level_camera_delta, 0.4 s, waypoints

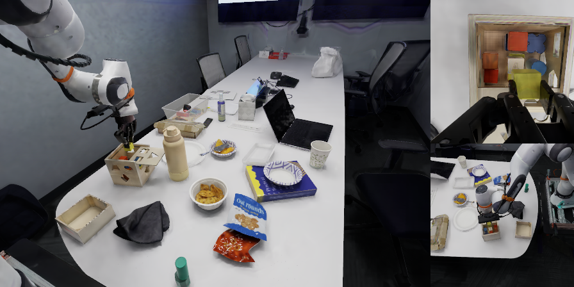R -393 465 766, -14 99 4, 18 -1 98, 29. Camera 649, -2 53 85, 100 4 0

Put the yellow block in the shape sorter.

R493514503499502504471
